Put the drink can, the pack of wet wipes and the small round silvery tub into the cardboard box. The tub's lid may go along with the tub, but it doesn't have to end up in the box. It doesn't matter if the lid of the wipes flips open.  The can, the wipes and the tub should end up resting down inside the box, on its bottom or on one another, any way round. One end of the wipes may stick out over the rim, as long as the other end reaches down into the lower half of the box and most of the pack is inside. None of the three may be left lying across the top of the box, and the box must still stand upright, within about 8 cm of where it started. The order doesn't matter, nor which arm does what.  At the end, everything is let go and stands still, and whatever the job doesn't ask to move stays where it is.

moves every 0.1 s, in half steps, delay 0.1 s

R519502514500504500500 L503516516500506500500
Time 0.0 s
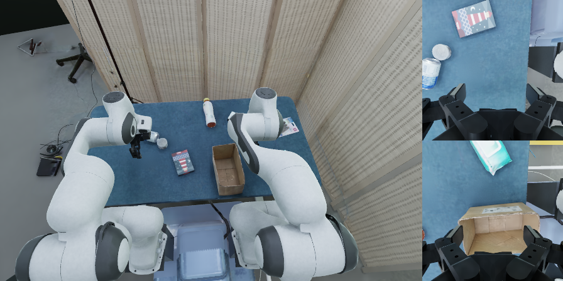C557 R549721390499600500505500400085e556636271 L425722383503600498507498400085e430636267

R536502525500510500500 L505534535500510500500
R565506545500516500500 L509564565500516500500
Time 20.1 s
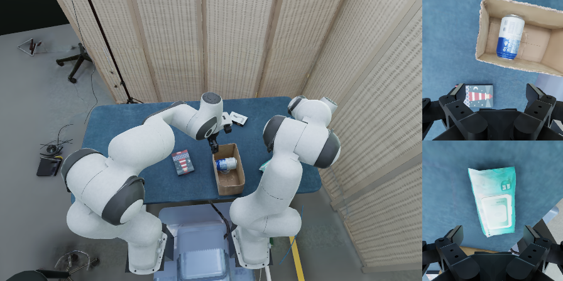C557 R610767406463589474550496414085e571641346 L500733396500600500536500407085e437629304

R510554503501488508500 L373470512498474498500
R502538502 L373472510498472500500
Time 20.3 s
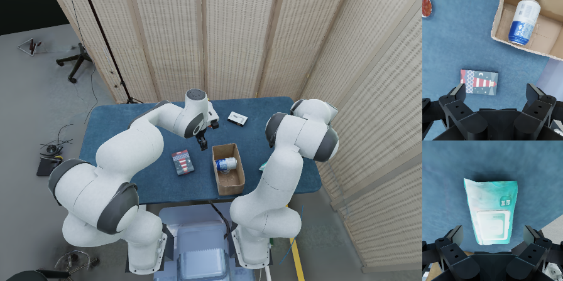C557 R612775406459587471557499418085e574646353 L487730398500600500546500411085e433628298

R498514502 L381474511498474500500
R498504500 L389474511500478500500
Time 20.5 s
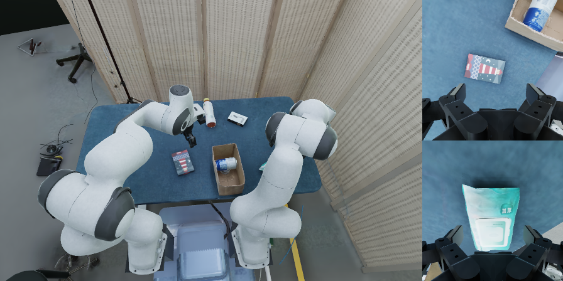C557 R612778406460587470557499418085e575648355 L473727400500600500556500417085e431629293

L411480509500482500500
L433486505500486500500
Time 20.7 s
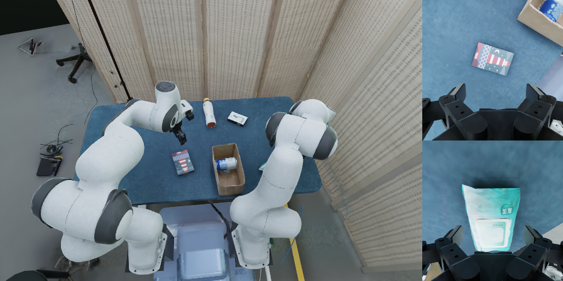C557 R612778406460587471557499418085e575648355 L462725401501600500562500422085e430629290

L472494500
L492498497
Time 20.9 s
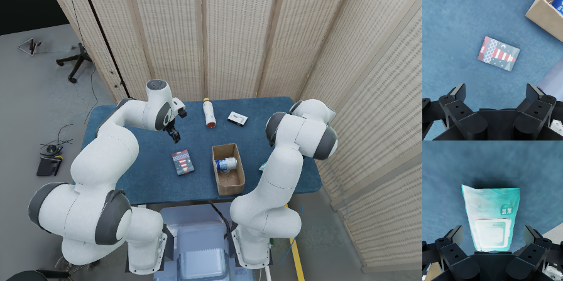C557 R612778406460587471557499418085e575648355 L456724402501600500566500425085e430629289

L502498496
hold
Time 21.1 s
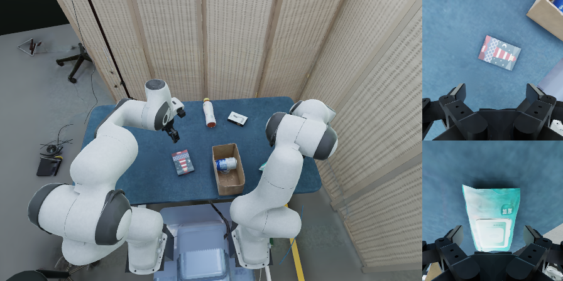C557 R612778406460587471557499418085e575648355 L456724402501600500566500425085e430629289

hold
hold
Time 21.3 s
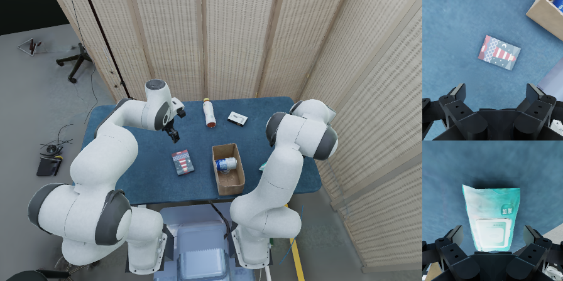C557 R612778406459587471557499418085e575648355 L456724402501600500566500425085e430629289

hold
hold
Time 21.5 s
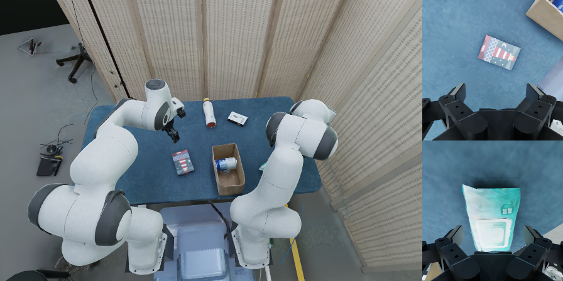C557 R612778406459587471557499418085e575648355 L456723402501600500566500425085e430629288

R496520502
R492538501498500502500
R494556500
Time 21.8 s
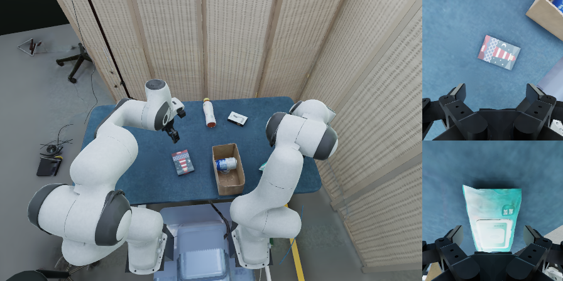C557 R611780406459587471557499418085e575649356 L456723402501600500566500425085e430629288

R500556502
R504538504
